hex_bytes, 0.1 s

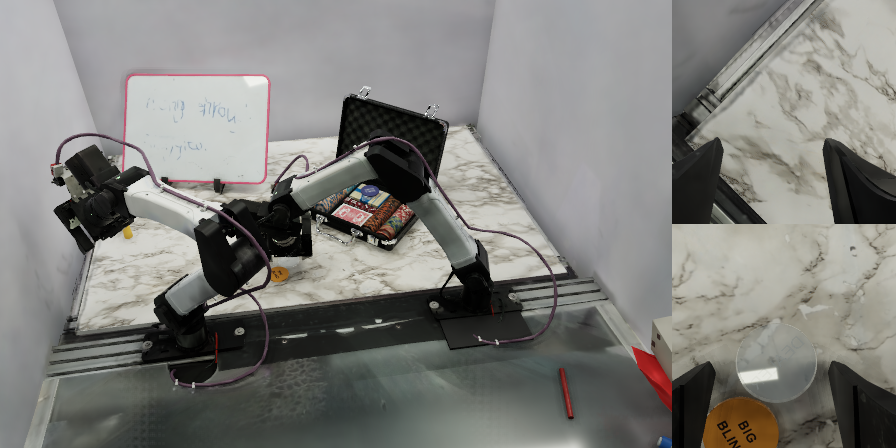R -116 903 1005, -3 74 68, 100 -2 6, 70. L -493 759 894, -62 66 42, 57 1 82, 61. Camera 928, 0 63 78, 100 0 0

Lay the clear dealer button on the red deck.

8077FE7FD8008008002CF80080080080080080046F
